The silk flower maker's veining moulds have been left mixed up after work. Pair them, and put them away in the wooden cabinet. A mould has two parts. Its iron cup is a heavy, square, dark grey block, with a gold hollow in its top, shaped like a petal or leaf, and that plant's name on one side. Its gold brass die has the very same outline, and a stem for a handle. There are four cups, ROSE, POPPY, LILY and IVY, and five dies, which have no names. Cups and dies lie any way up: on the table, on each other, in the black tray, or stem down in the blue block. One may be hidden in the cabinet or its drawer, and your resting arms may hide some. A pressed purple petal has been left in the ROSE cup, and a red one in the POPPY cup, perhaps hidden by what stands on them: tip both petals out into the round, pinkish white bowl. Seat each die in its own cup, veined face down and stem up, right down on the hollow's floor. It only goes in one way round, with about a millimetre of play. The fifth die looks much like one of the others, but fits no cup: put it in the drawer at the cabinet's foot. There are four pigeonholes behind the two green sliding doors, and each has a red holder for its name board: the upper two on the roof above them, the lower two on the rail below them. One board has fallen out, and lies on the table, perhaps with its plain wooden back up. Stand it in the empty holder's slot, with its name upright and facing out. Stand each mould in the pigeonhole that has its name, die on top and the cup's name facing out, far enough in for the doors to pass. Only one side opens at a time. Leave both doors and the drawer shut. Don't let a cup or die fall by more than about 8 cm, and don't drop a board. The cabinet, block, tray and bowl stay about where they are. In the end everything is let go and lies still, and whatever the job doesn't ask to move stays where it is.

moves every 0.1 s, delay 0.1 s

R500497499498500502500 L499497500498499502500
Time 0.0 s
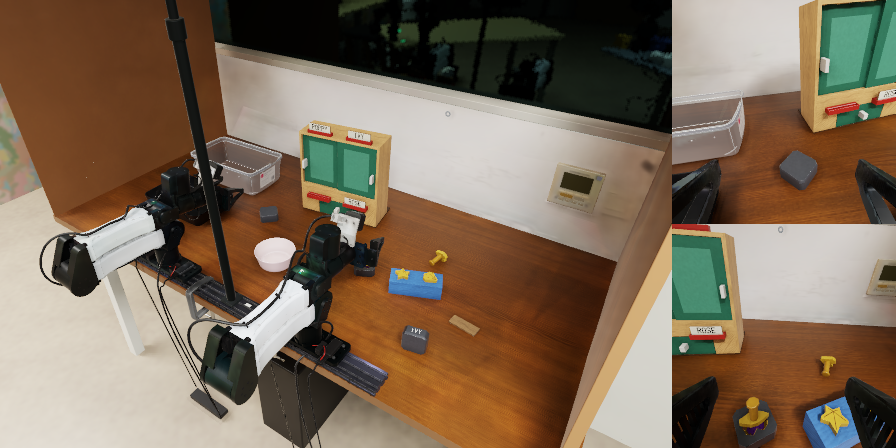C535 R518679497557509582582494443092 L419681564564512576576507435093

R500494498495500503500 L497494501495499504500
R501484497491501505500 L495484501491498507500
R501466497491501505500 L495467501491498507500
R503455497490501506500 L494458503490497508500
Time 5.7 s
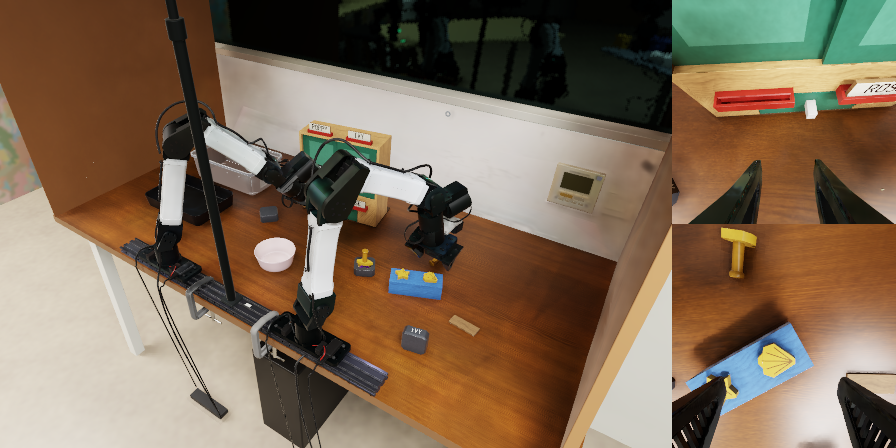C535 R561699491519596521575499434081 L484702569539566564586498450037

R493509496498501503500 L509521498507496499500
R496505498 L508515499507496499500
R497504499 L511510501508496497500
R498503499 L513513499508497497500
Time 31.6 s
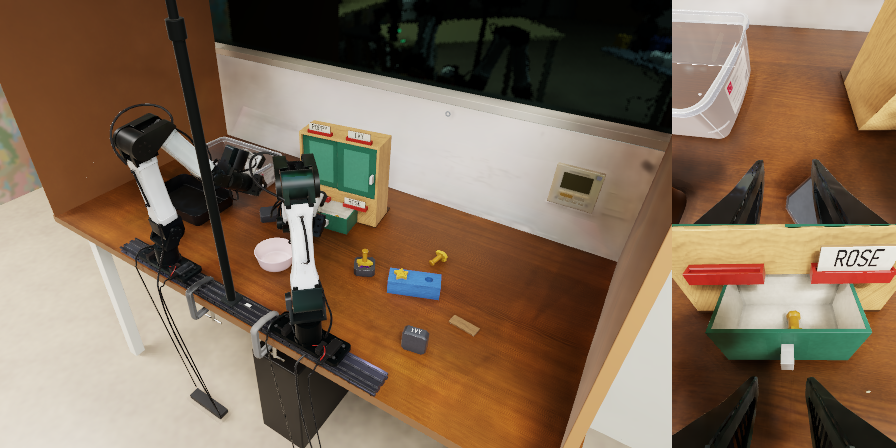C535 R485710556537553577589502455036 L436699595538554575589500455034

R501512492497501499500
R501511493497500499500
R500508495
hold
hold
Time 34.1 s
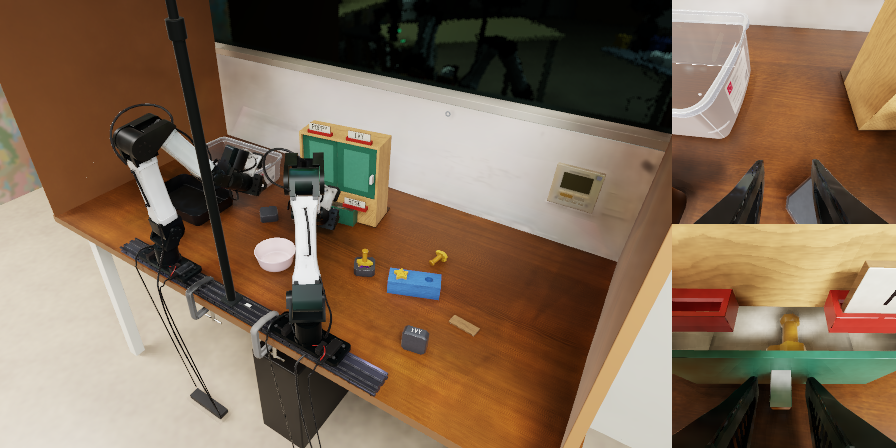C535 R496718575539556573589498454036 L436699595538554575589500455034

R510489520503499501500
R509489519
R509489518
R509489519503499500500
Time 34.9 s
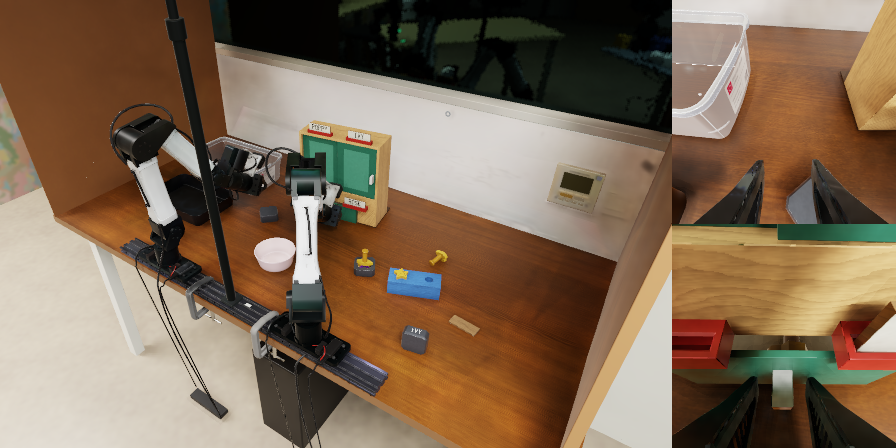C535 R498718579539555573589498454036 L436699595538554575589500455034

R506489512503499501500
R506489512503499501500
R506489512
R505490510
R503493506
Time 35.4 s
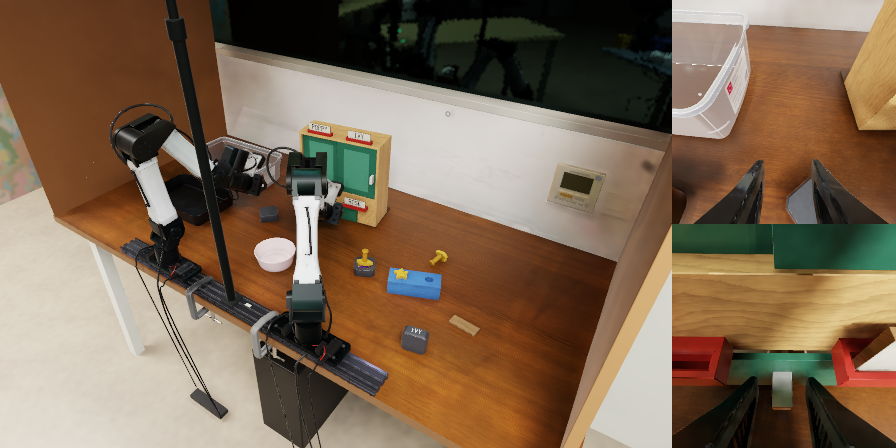C535 R499717581538554575589499455036 L436699595538554575589500455034

R501496503
R501498502
R501498502
R501497502
R501497502
R501498501
R501498501
R501498501
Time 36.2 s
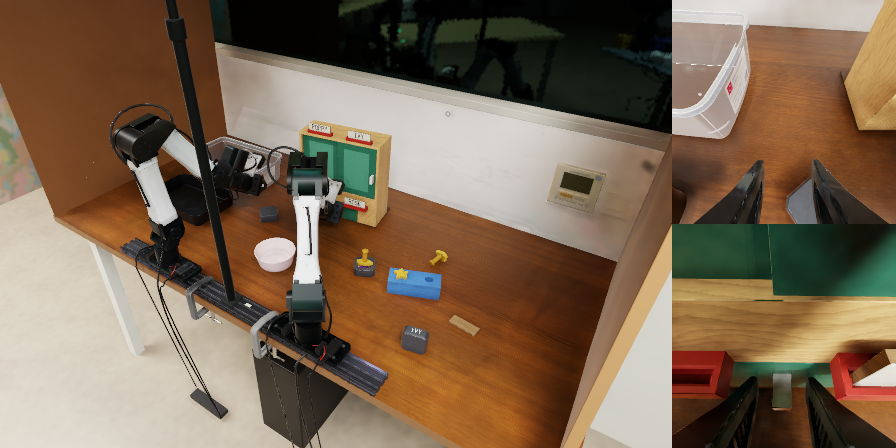C535 R499716581538555575589499455036 L436699595538554575589500455034

R501498501
R501498501
R501498501
R494495490
R487493480
R487489472502500500500
R487485466502500500500
R497478468505500499500
R505475469507500498500
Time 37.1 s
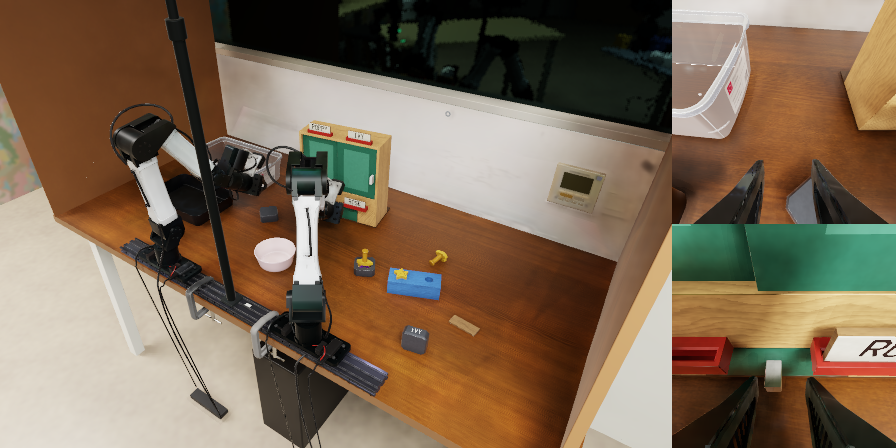C535 R499712577538551577589501455036 L436699595538554575589500455034

R516468468508500496495
R525464465508500495495
R532458464509500493500
R532457465510499492500
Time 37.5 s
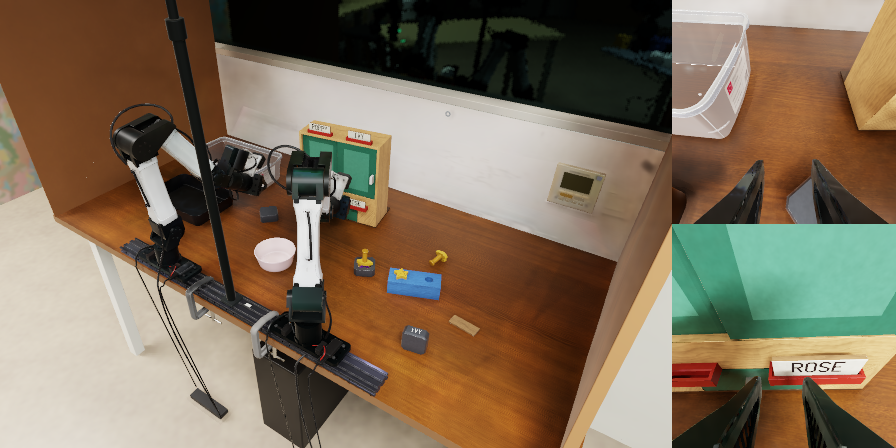C535 R508696569542535584588505454031 L436699595538554575589500455034

R529461468509498491500
R526467471508498490500
R516479478505497491500
R508490483503497492500
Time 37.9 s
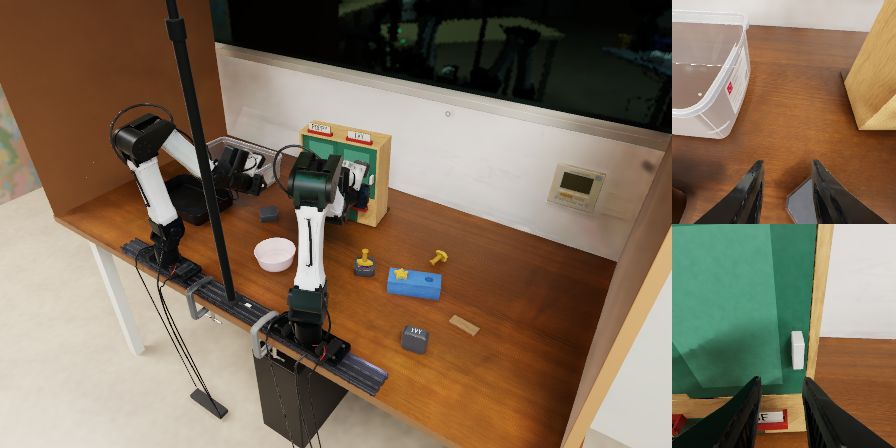C535 R521681563547517587587504452031 L436699595538554575589500455034

R497502487499497495500
R492510488496497498500
R490513489496497500500
R491512489496498501500
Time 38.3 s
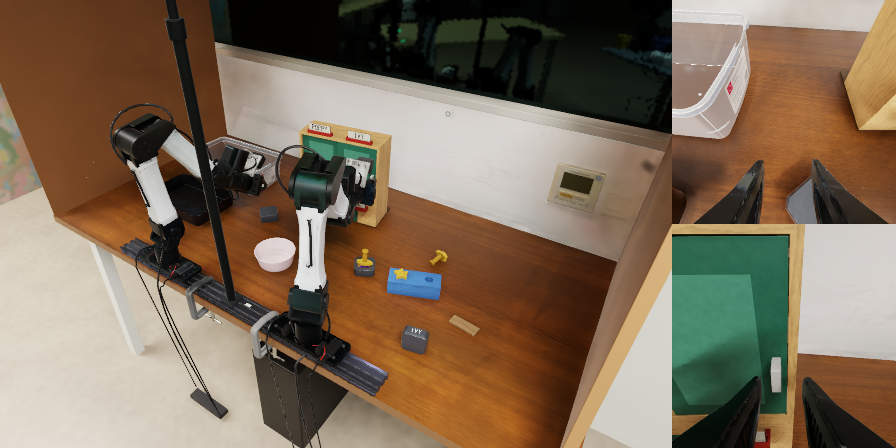C535 R524677562547511588588500453031 L436699595538554575589500455034

R491512489496499501500
R492512489496499501500
R493509492497499501500
R494504496
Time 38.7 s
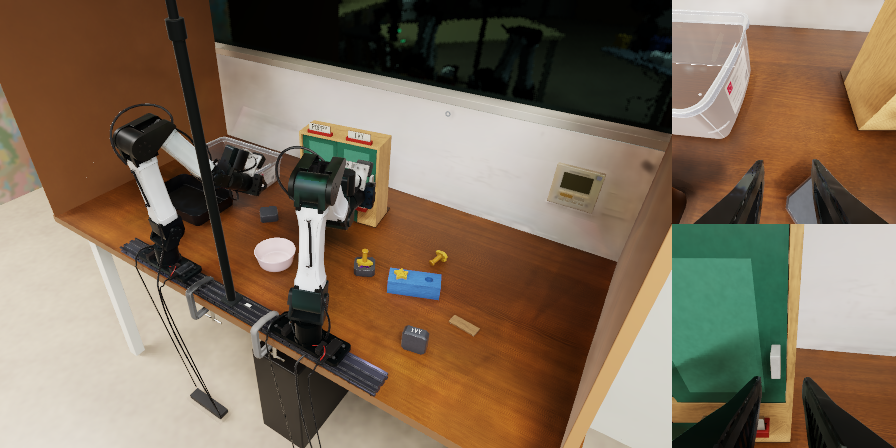C535 R523679560546513588589499454031 L436699595538554575589500455034

R495502498
R497501499
R498501500
R498501501
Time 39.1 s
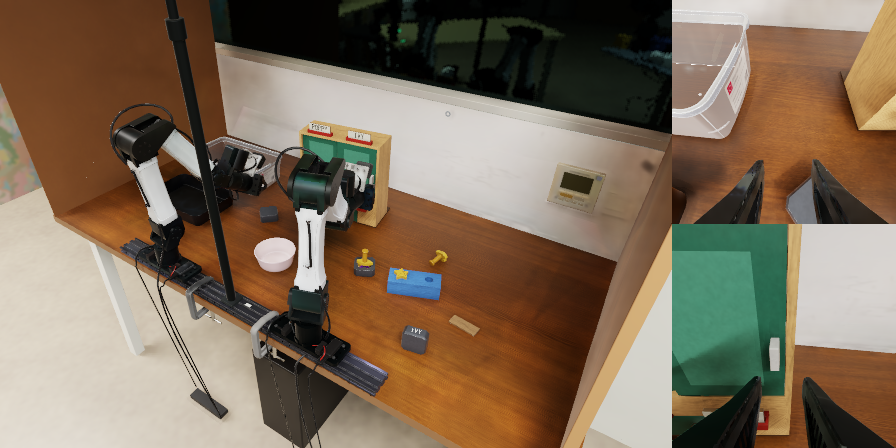C535 R523679559546514588589499454031 L436699595538554575589500455034

R498500501
R498500501
hold
hold
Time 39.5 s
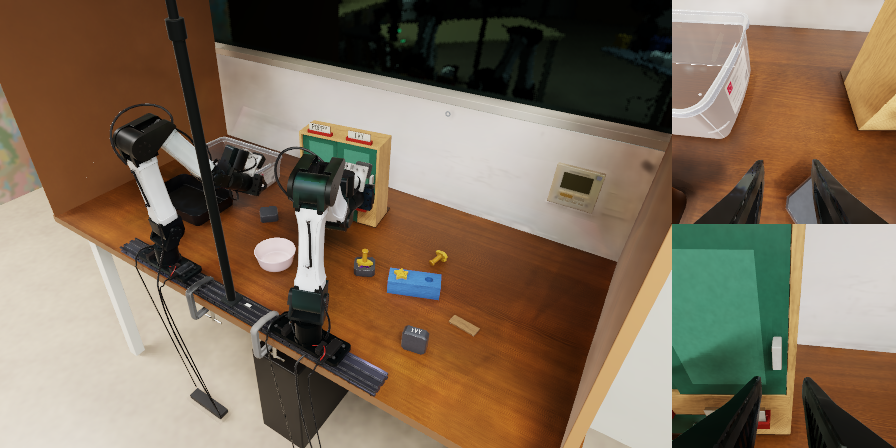C535 R522679559546514588589499454031 L436699595538554575589500455034

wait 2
R502499509
R505498519
R509496526
R511496529
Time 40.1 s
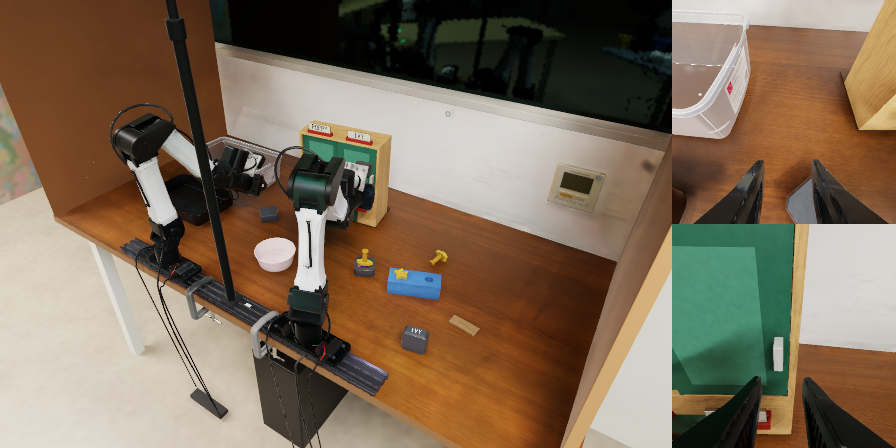C535 R523679561545514588589499454031 L436699595538554575589500455034

R509502521501500500486
R507503513500500500486
R506503509500500500493
R505501508
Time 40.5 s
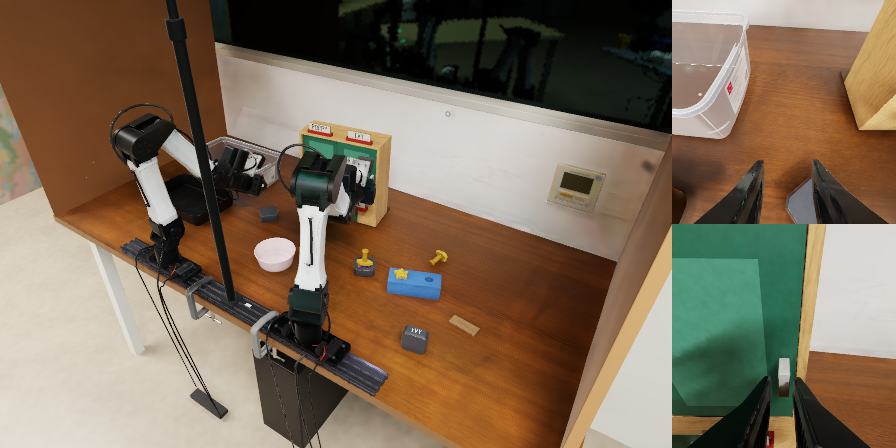C535 R524679566545514588589499455017 L436699595538554575589500455034

R505501508
R505501508
R491501512
R478501515
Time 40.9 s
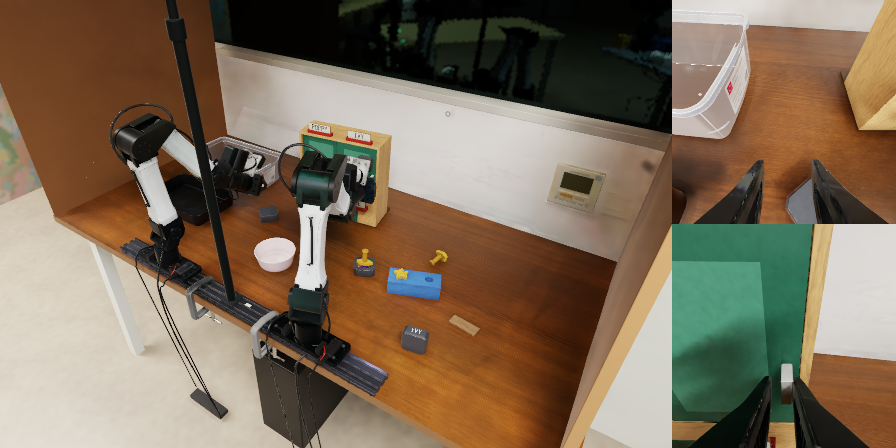C535 R524678567545513588589499455017 L436699595538554575589500455034

R467501518
R460500520
R471500514
R477500512501503502500
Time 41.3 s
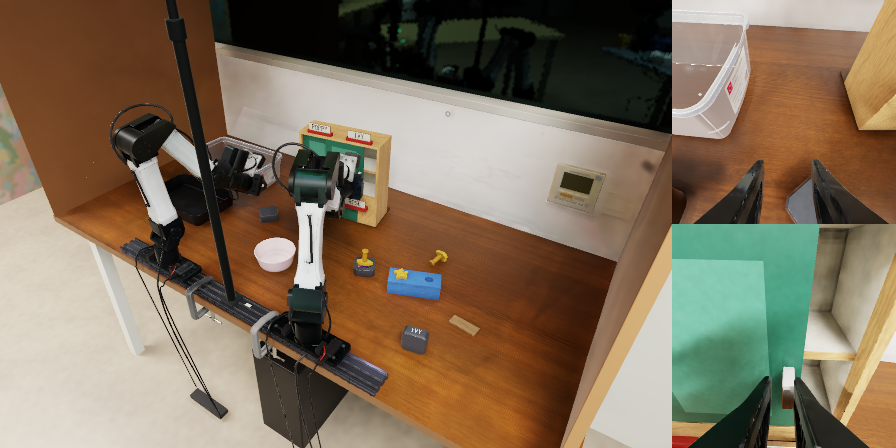C535 R512679574542513590590498458017 L436699595538554575589500455034

R481501510501504502500
R478500511501503502500
R483500509
R486501507
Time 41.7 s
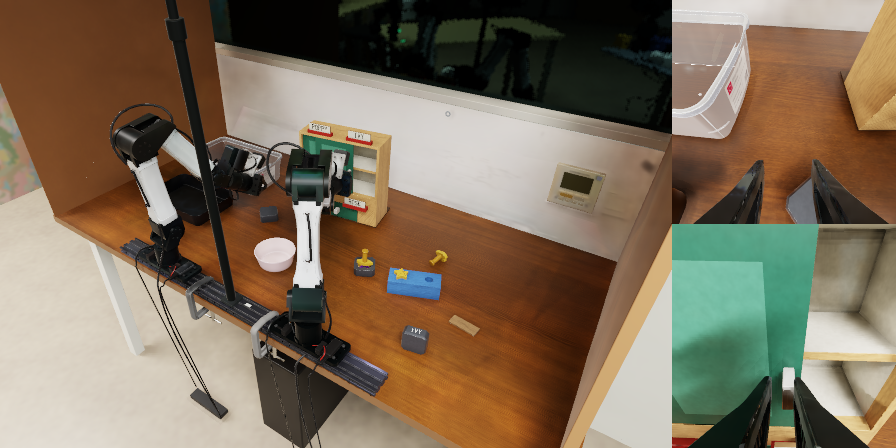C535 R506678577544513589590498456017 L436699595538554575589500455034

R488501506
R488501506
R489501505
R490501505
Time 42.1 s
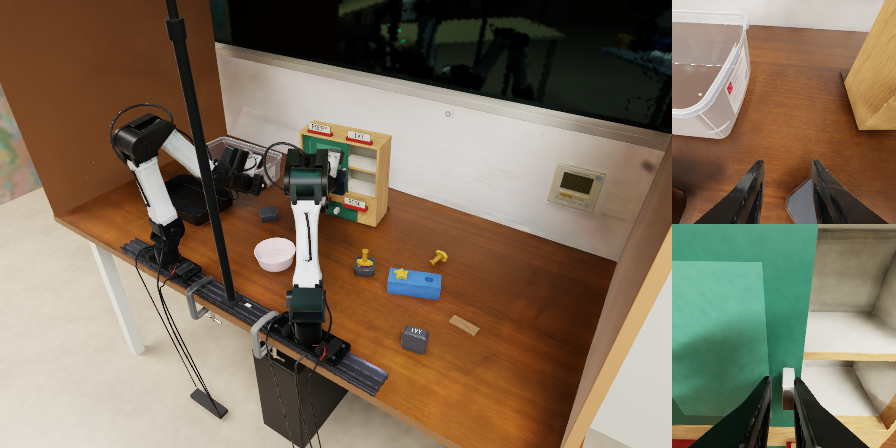C535 R503678579545513588589499455017 L436699595538554575589500455034

R490500505
R489501505
R489500505
R491501504
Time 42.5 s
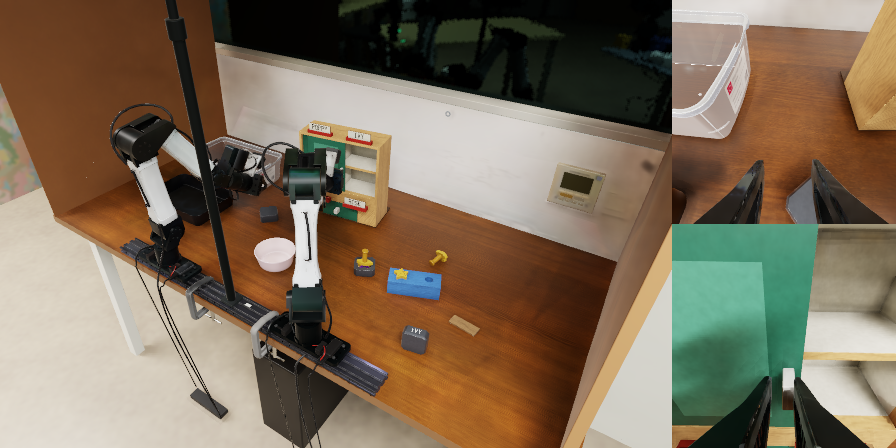C535 R501678580545513588589498455017 L436699595538554575589500455034

R494501503
R496501502
R496501502
R496501502
R496501502
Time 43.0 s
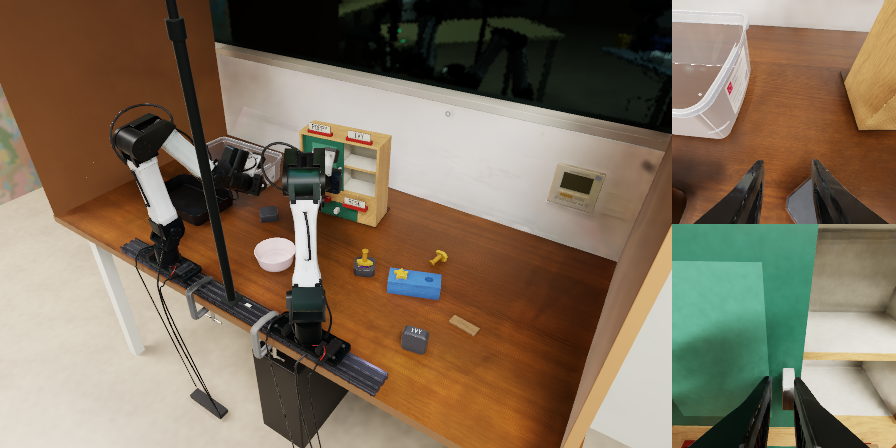C535 R500678581545513588589499455017 L436699595538554575589500455034

R497500501
R498501500
R497500501
R498501501
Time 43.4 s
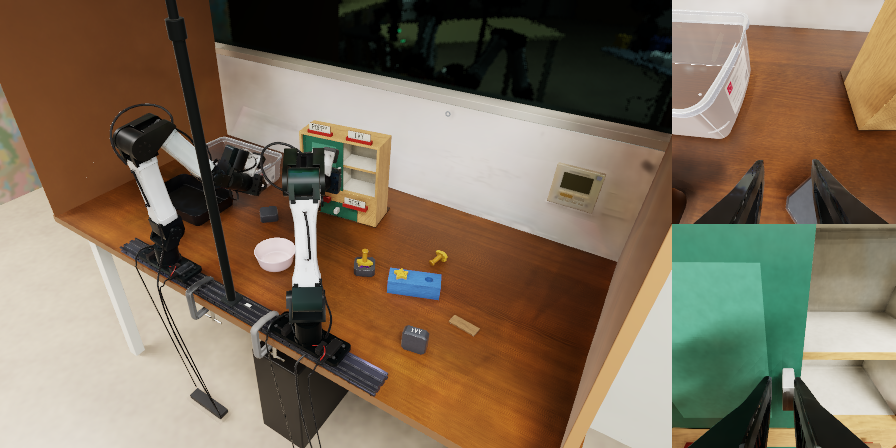C535 R500678581546513588589499454017 L436699595538554575589500455034

R498501500
hold
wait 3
R496501492500499500507 L501502497498498501508
R493501483499499500507 L503504495496495501508
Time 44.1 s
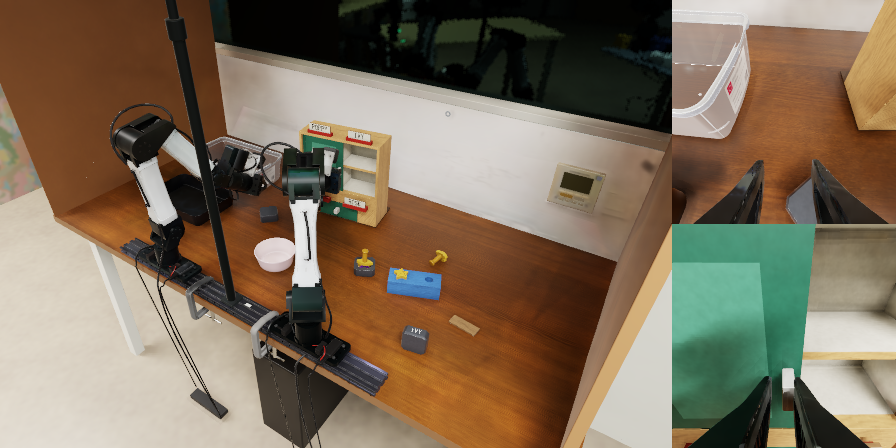C535 R499678581546513588588500453019 L436699595538555575589500455036

R502502471 L505505492494491501515
R513499461 L508503491493488499511
R528491462 L508502491493486499520
R540487466503502500500 L506502492493484498516
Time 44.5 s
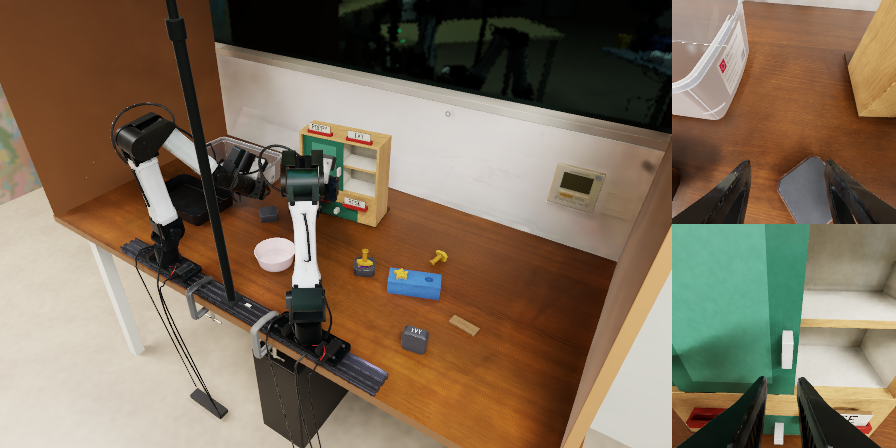C535 R497682574543516589590499457024 L437703591531563572592500460056

R550489468502503499500 L506501493494484498508
R536492476 L504499497497487497500
R532493477 L504499496497487497516
R534493475 L504501492495487499516
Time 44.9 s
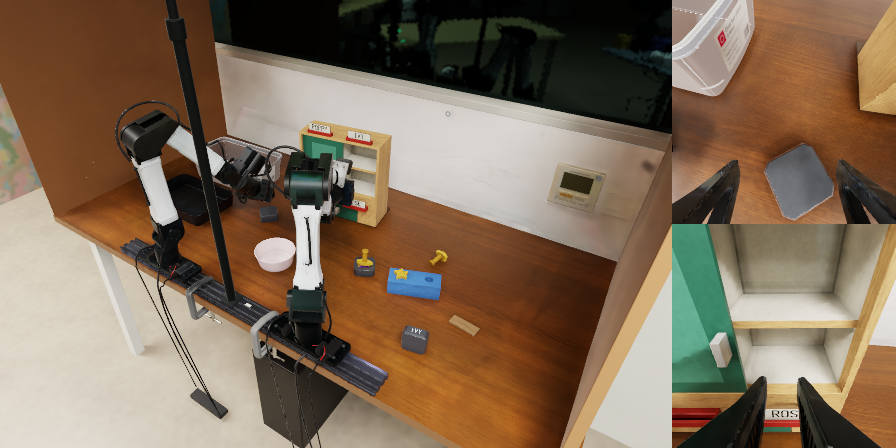C535 R509681567544515589590501456024 L438705588521569569596498473075

R544493469 L507503489494486499508
R533492475 L506499495497488498500
R528492475501500497500 L506500495497487497510
R527493475500499497500 L505501494496486498510
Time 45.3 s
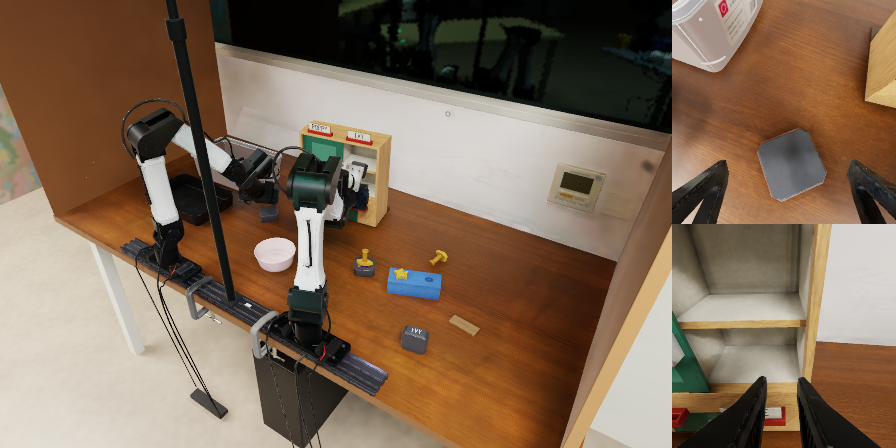C535 R519681561545516588589502455024 L439706584514574566598498481085

R531494472500501497500 L506503493495487499505
R524492476500501497500 L506501496497489498500
R518494478500500497500 L505501497497488498500
R516494478500500496500 L504502496496488499500
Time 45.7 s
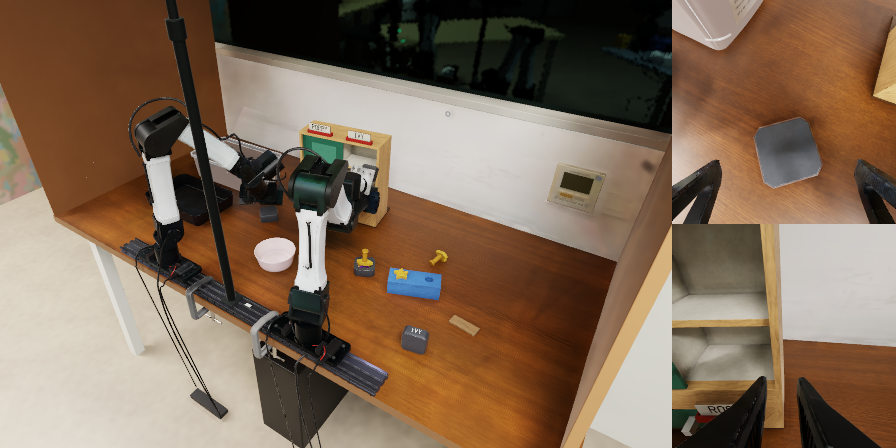C535 R526680557544516588589502455024 L440708582506579561600498492092

R516495478500501496500 L505503496497488499500
R514495479500502496500 L505502497498490499500
R511494482501502497500 L504500498499492499500
R510494485501502497500 L502502500498491499500
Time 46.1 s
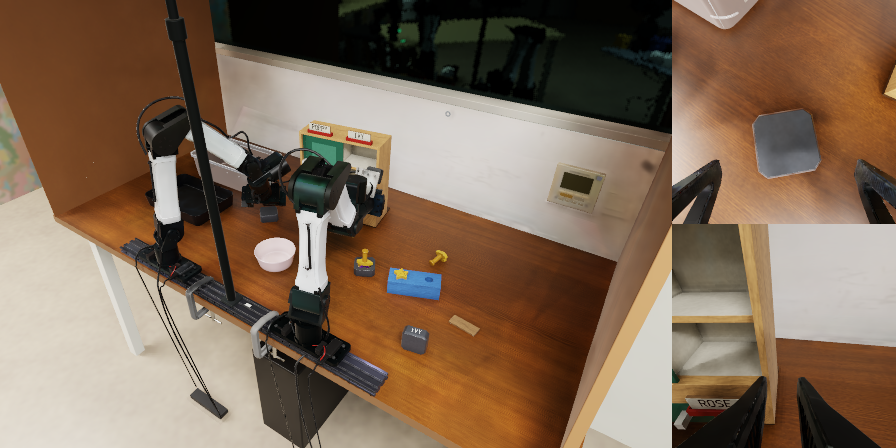C535 R529681554543516589590502456024 L441710581500582557600499502092

R509494486500502497500 L502504501496490500500
R508494487500503497500 L502505501496490500500
R508494487500503497500 L502505502496490499500
R509495487500503497500 L501505502496491499500
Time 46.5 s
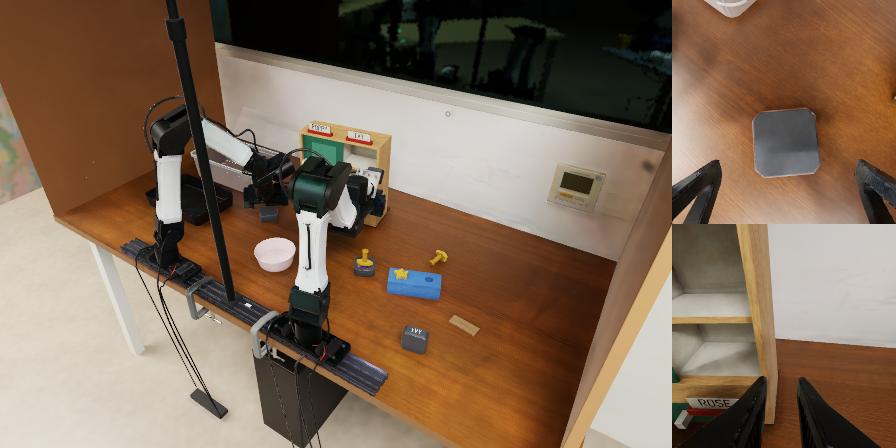C535 R529680553542515589590502457024 L442711581495584553599500510092

R508495489500503497500 L501504501497493499500
R504498494 L500502501498495499500
R502499497 L500501501499497499500
hold
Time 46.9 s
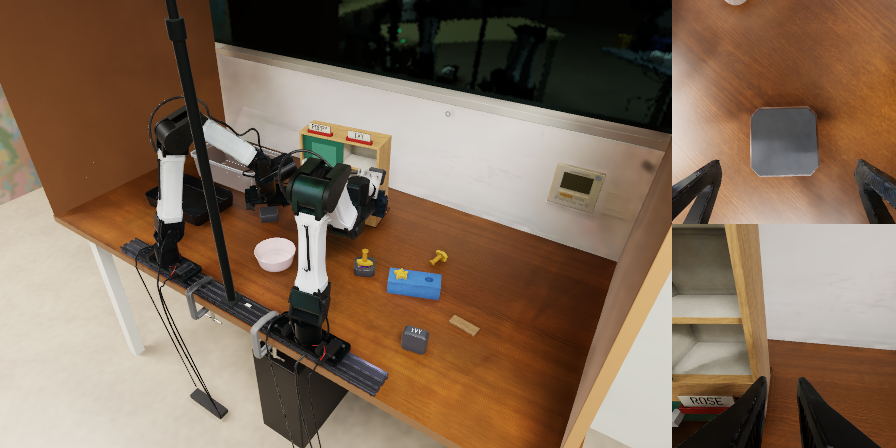C535 R531679550544514589589500455024 L442713581493586550599500515092

hold
hold
hold
hold
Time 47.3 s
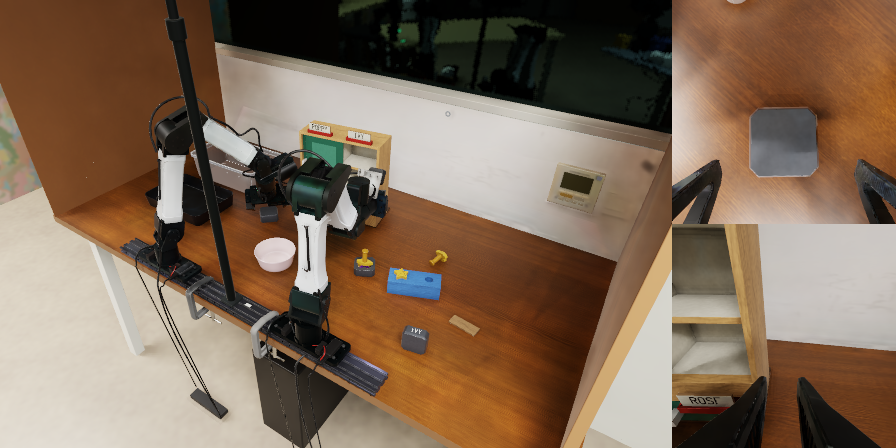C535 R531679550545514588589499455024 L442713581492586550599499516092

hold
L498508503
L497515506
L496516505
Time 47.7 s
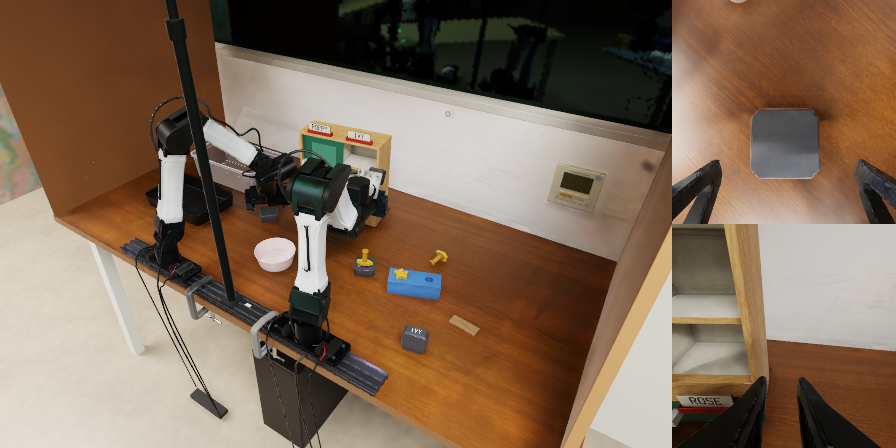C535 R531679550545514588589499455024 L442714582492586550598499517092

L494517502
L494518501499502503500
L492519501499502503500
L492516498498502503500
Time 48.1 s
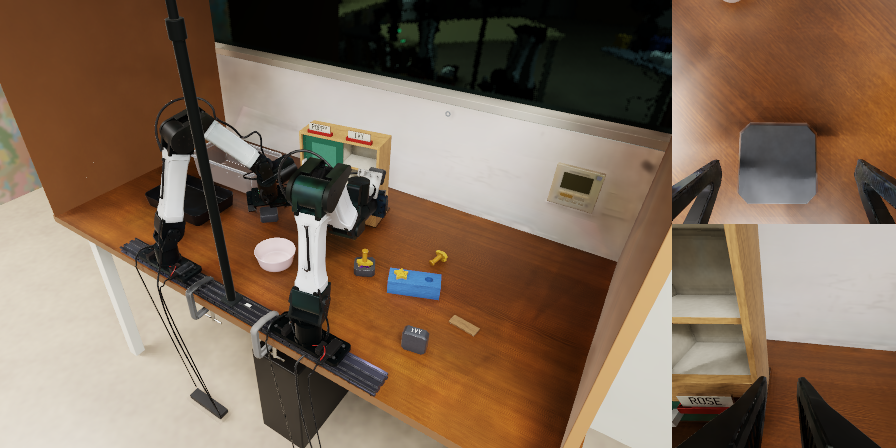C535 R531679550545514588589499455024 L443717585493586551598497519092

L492514498498502503500
L494513499499503503500
L493515499499503503500
L492515498498503503500
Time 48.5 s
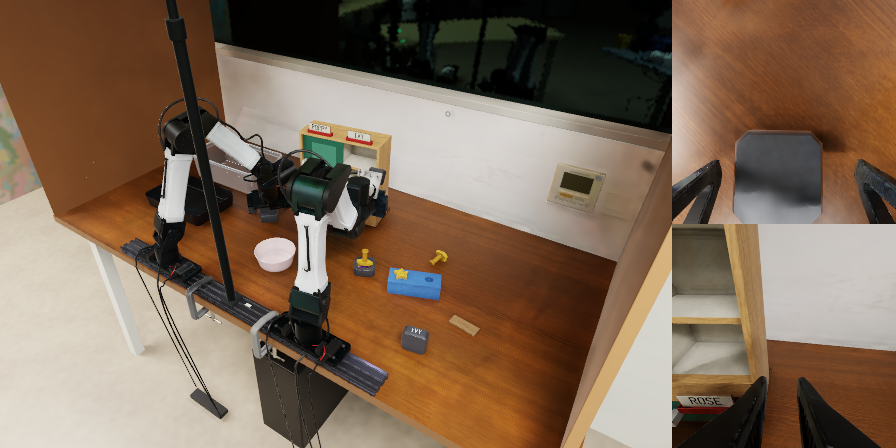C535 R531679550545514588589499455024 L442720587493586551598497519092

L492514498498502503500
L493512497498502503500
L494509496499503503500
L495507495499503502500
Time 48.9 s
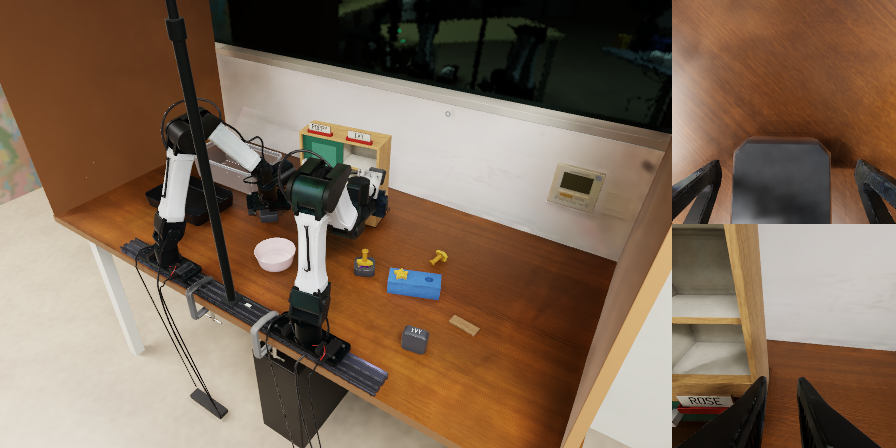C535 R531679550545514588589499455024 L441722587492586550598498519092

L495506495499502502500
L494507495499502502500
L495506495499502502500
L496505496499502502500
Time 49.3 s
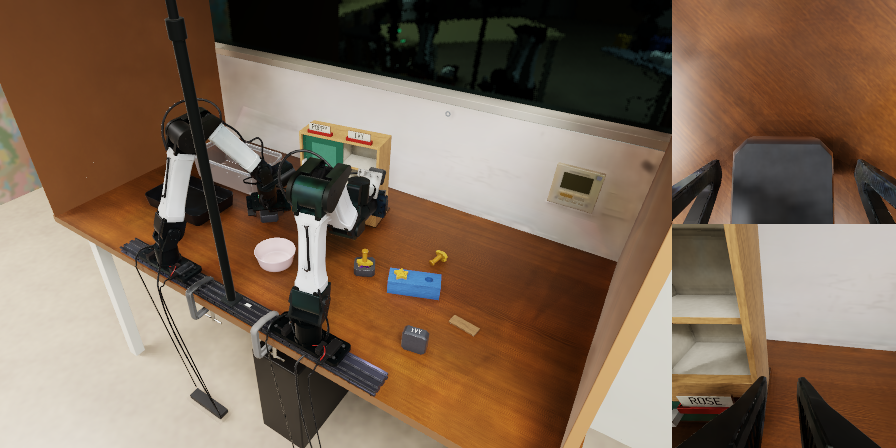C535 R531679550545514588589499455024 L441723587492586550598499519092

L498502498
L499501499
hold
hold
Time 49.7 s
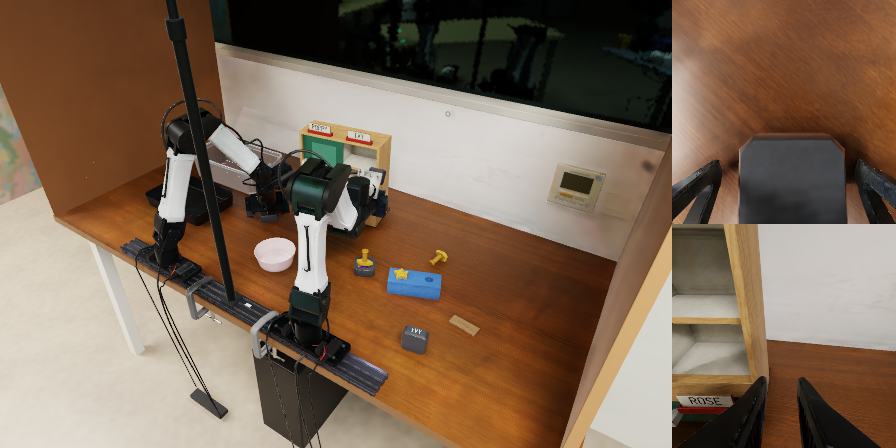C535 R531679550545514588589499455024 L440724586491586550599500517092

hold
R494502499500497502505 L500500500500500500460
R488504499499494504505 L500500500500500500460
R477507498499488507513 L500500500500500500460
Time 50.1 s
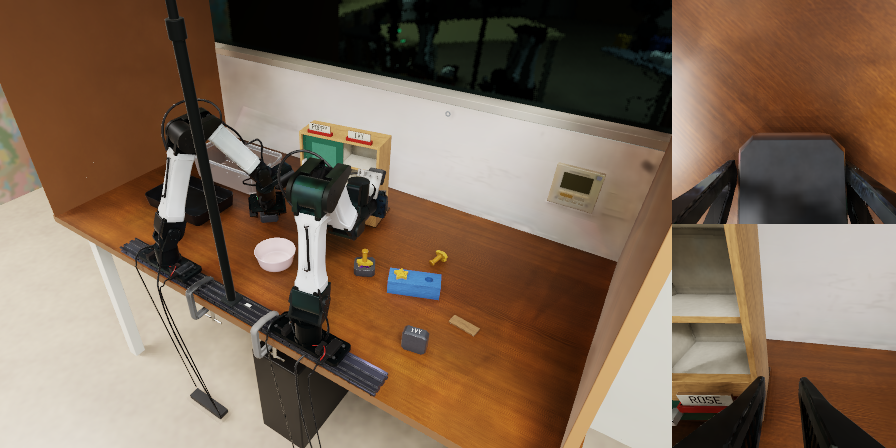C535 R531679550545514588589499455027 L440724586491586550599500517066

R467511498498483510511 L499500499500500500460
R458514497498478512517 L499500499500500500460
R452515497498475513512 L499500499500500500460
R460512499499480511505
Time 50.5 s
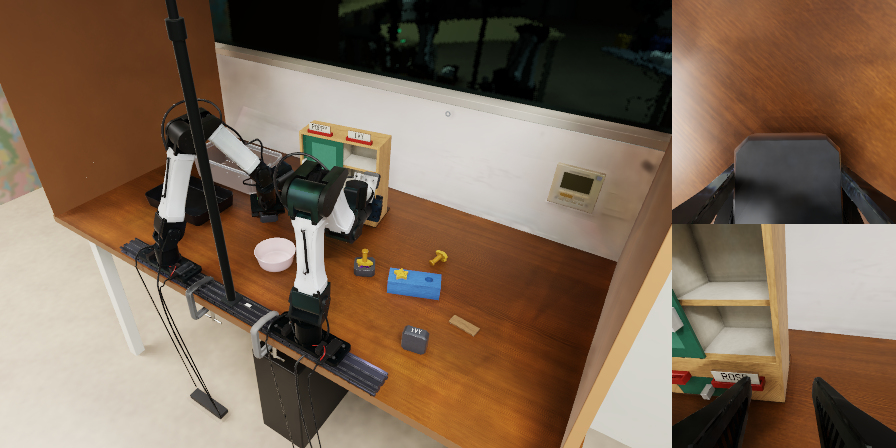C535 R523682548531519593594506467048 L440724586492586550599500517060

R458513498498479512512
R454514496498478513512
R461511497498481510506
R458512496498480511512 L501488502
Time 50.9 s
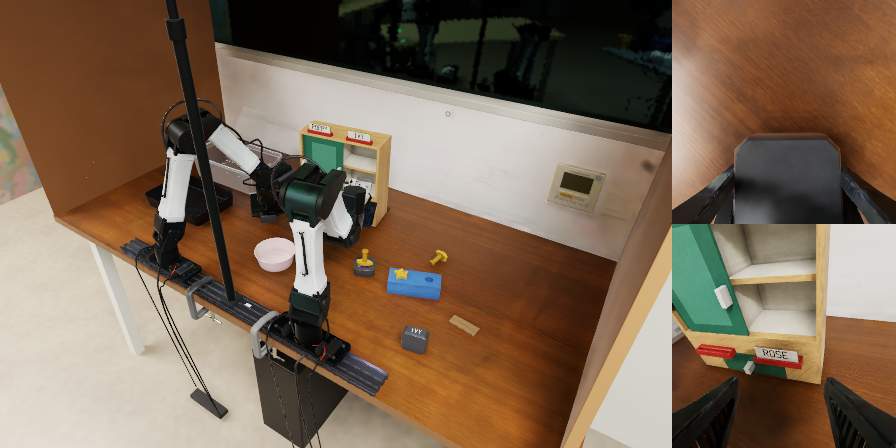C535 R513686546513522597598515484062 L440724586492586550599500517060

R453513494498478512512 L503477504
R460511495498481511506 L505476506
R456510495498479511512 L509469508502498494490
R451512494498476513512 L512461511503498488490
